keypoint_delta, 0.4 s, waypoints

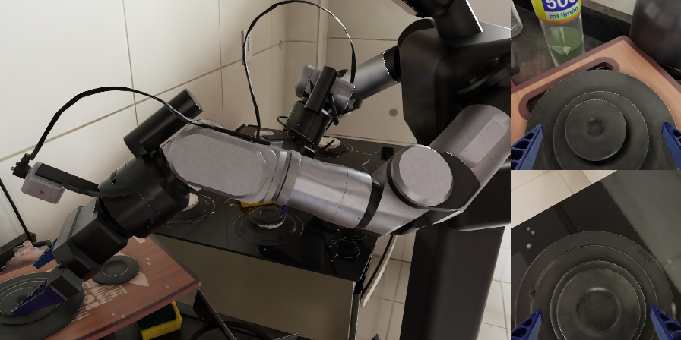R 29 479 906, -46 81 -36, -61 0 79, 82. L -288 363 473, -82 55 -15, -17 0 98, 95. Camera 521, 0 40 92, 100 1 0

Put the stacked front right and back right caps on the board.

R495436610471495503493494528 L510458605523509541482509529
